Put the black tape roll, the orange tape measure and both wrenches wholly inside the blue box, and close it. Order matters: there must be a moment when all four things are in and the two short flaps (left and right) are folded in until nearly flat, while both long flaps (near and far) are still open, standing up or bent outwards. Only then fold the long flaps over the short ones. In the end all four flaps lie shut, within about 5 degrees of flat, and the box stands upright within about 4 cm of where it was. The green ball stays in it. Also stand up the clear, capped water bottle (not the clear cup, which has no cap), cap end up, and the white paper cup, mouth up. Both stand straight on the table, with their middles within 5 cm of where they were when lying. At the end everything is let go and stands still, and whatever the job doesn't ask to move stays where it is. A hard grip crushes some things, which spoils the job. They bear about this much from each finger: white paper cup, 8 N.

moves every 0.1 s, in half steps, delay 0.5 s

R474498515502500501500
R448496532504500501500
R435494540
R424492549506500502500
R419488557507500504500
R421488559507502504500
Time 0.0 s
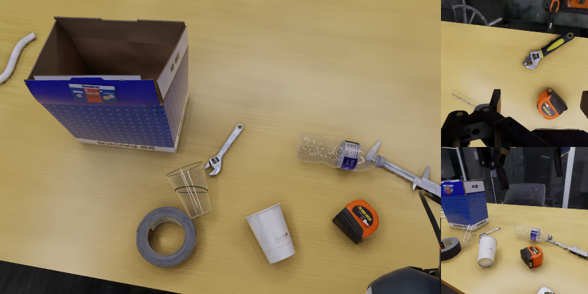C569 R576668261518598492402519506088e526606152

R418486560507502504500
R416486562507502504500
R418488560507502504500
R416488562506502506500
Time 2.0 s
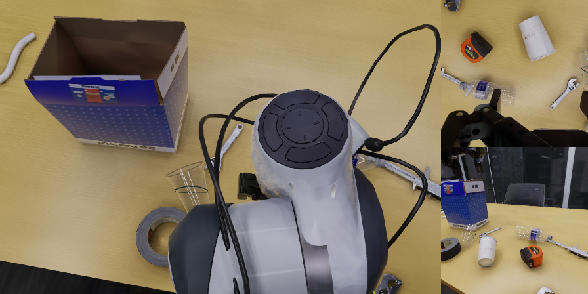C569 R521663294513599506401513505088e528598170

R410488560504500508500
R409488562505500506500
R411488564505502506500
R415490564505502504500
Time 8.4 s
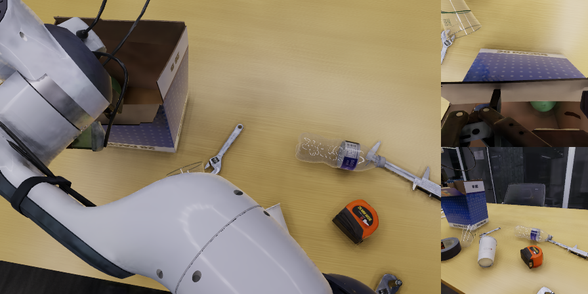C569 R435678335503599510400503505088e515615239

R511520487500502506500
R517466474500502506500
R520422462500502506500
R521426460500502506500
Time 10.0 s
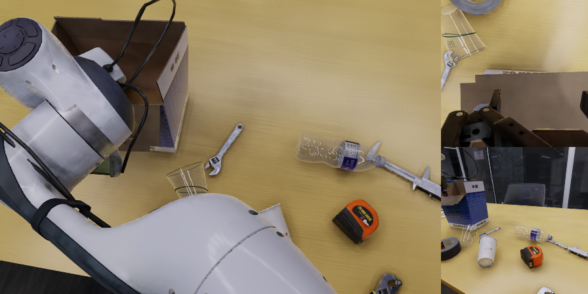C569 R440686326501600505400501506088e519609232

R498502506
R498502506
R497502503
R497502503
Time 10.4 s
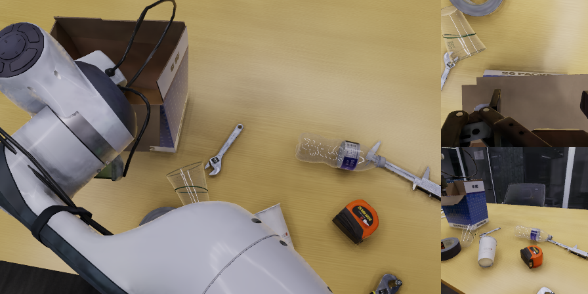C569 R440685325500600506400500506088e520608231

R497502503
R497502503
R526502498498506499500
R556504495498510499500
R572504491498512499500
R591502484500514500500
R601498477501514498500
R605496472503516499500
R608496469503516497500
R611498468503516497500
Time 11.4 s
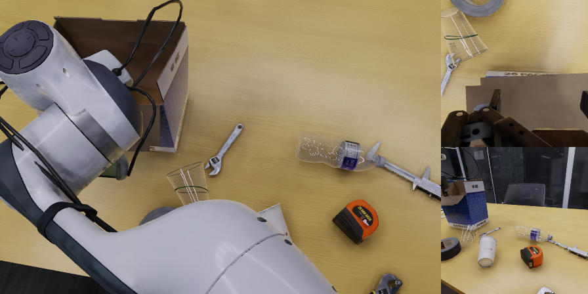C569 R443686325500600505400499508088e521607230

R607498466503516497500
R607500466503516499500
R607498466503516499500
R604498468503514499500
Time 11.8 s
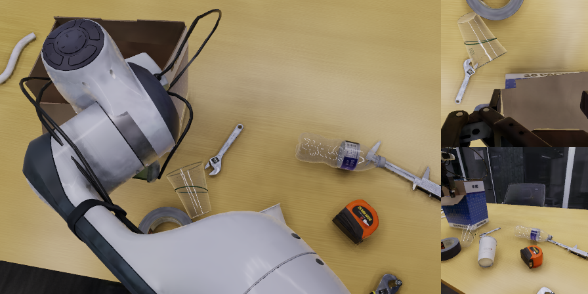C569 R455687325499600503401498515088e525604224

R604498470503514499500
R604498470503516499500
R599500470503516499500
R600502468501516498500
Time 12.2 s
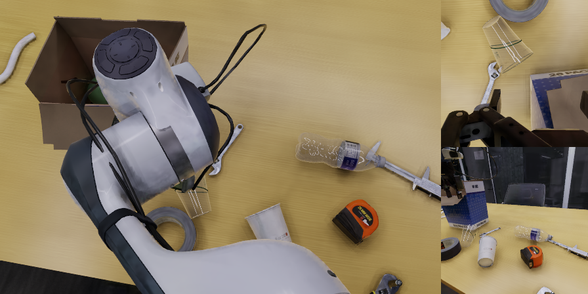C569 R468688323499600503403499522088e527600217

R598504468501514498500
R595504471502514501500
R595506471502514501500
R595510471502516501500
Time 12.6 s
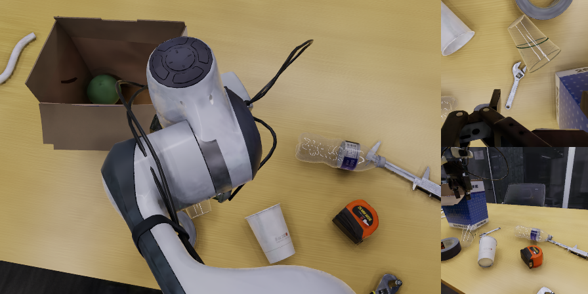C569 R485689320500600503405499531088e529598208

R592512472502514501500
R591516472501514498500
R591518472501514498500
R586518474500514500500
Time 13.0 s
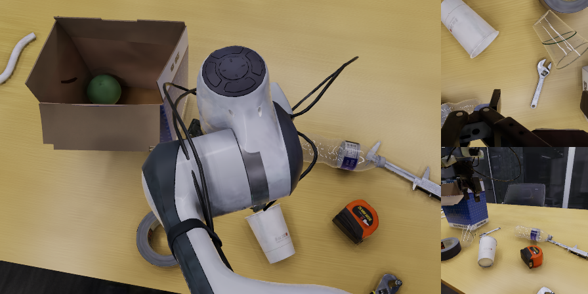C569 R499690317500600502408499538088e530596202

R586522474502514501500
R586526474502516501500
R583526476502514501500
R583528476500514500500
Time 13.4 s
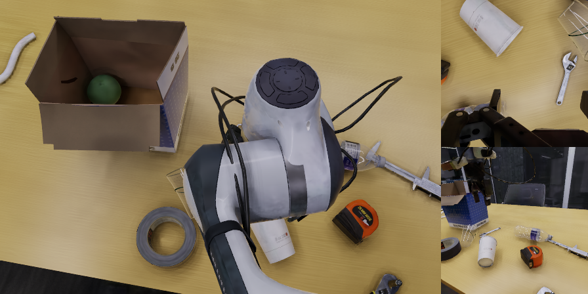C569 R512693315500600501411499545088e531596198

R583530476500514500500
R581530477501514498500
R582532480501514498500
R582534480501514498500
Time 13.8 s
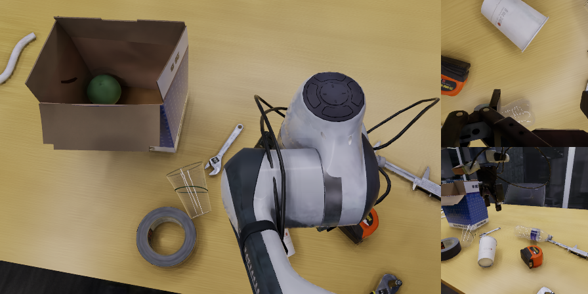C569 R527698313500600501415499553088e532596196

R583534482501512498500
R585538483499512497500
R586540485499512497500
R581538488499512497500
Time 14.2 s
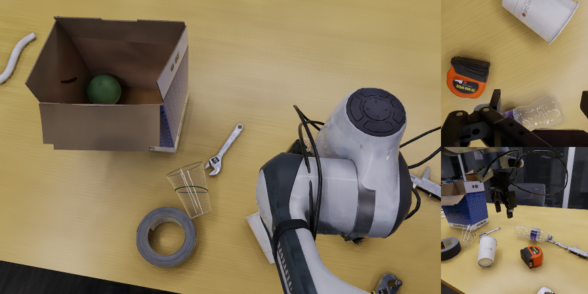C569 R540703310499600500420499560088e533596196

R561528492497508495500
R552524493497506495500
R545520495497504495500
R544518495497504495500
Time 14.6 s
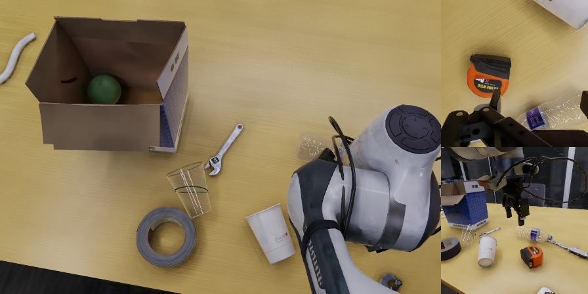C569 R553708307498600501425498566088e535596197

R542516494497502495500
R537514495498502493500
R533512496498500493500
R528510496498500493500
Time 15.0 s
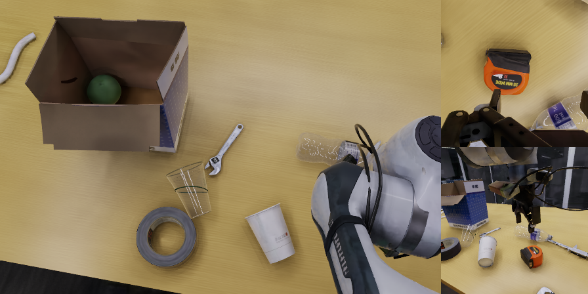C569 R562713306497600500429498571088e537596200

R528510496
R528508496
R526508496497500495500
R522506496
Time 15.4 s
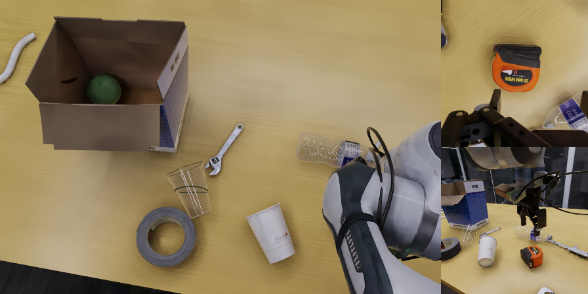C569 R566715305497600500432498573088e538596201

R518504497
R513502500499498496500
R511500499499496496500
R508500500
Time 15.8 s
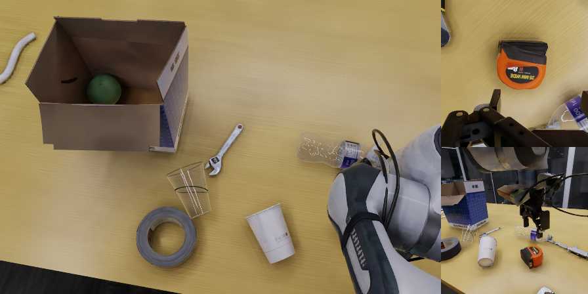C569 R569716305497600500432498574088e539596202

R506500500
hold
hold
hold
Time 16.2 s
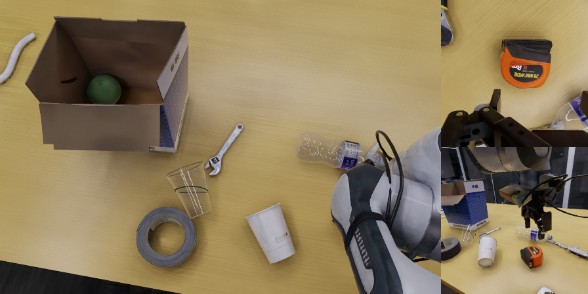C569 R570717304497600500433498574088e539596202

hold
hold
hold
hold
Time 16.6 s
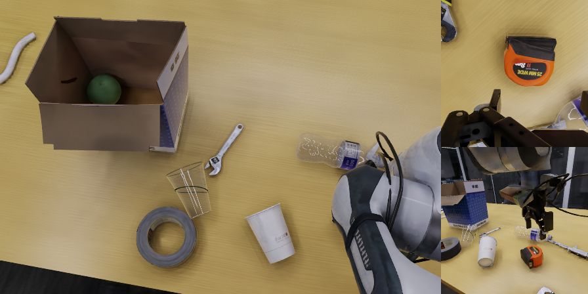C569 R572717304499600499432500573088e540596202

R495528494500502500500
R494556486
R493562483
R494570479498504499500
R495564484
R496558486
R495546488501506498500
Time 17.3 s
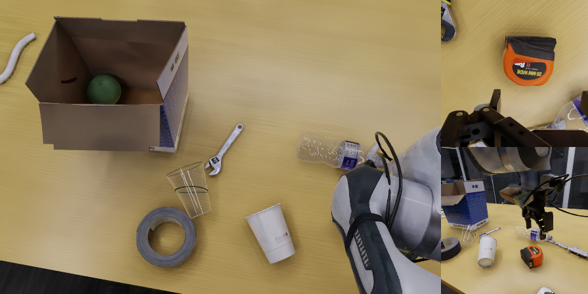C569 R571718304499600500432500573088e540596203

R497538491501506498500
R497530491501506498500
R498526493500506500500
R498522493500506500500
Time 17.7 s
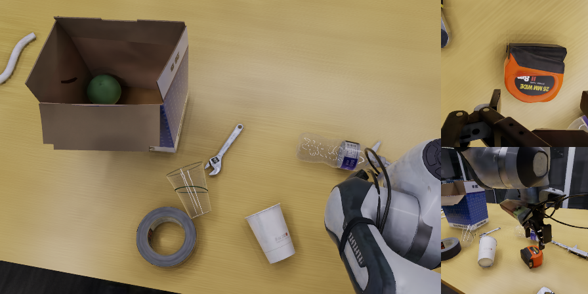C569 R571728302499600499431500573088e542597207

R498522493500506500500
R498522493501506498500
R498522493501506498500
R498516493501506498500
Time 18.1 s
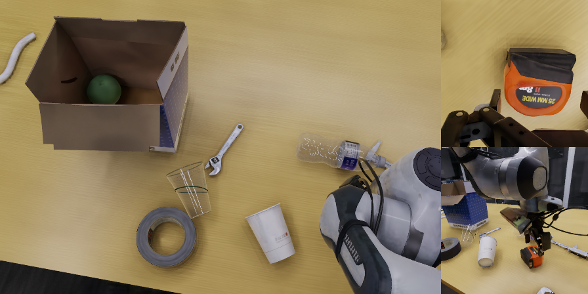C569 R571734302499600499431500573088e543598211

R498510493498506499500
R497504495498506499500
R497502495500506500500
R499500496500506500500
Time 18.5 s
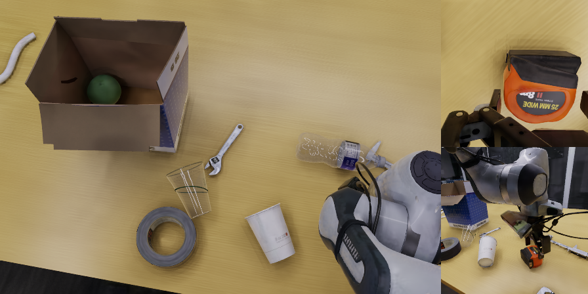C569 R571737302499600500431500573088e544599213

R499500496501506498500
R499500496
R497500495
R497500495
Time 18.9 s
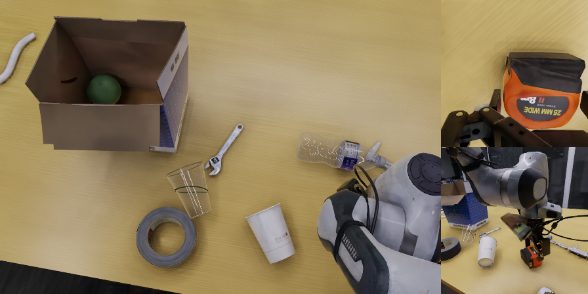C569 R570739301499600499431500573088e545599214

R497498497
R499496497
R499496497
R501496498
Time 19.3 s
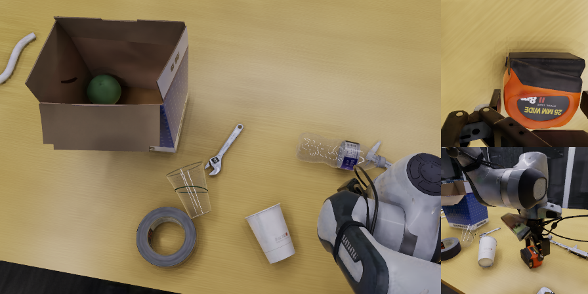C569 R571739301500600499433500574088e545599214

R501496498
R501496498500500500460
R500496500500500500460
R500498500500500500460
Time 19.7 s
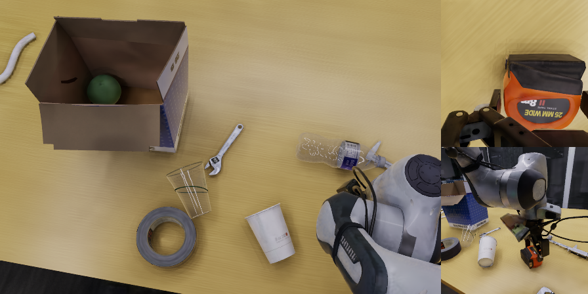C569 R570740301500600499433500575088e545599214

R498500499499500502460
R500500500499500502460
R500500500499500502460
hold
hold
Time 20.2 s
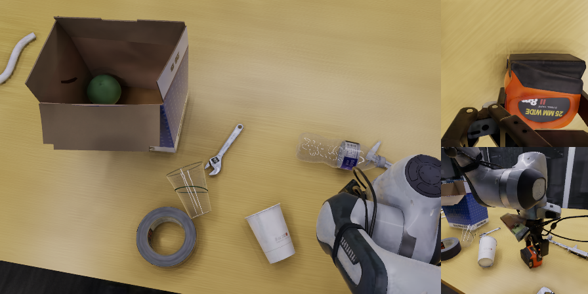C569 R570739301500600500433500575076e544599213

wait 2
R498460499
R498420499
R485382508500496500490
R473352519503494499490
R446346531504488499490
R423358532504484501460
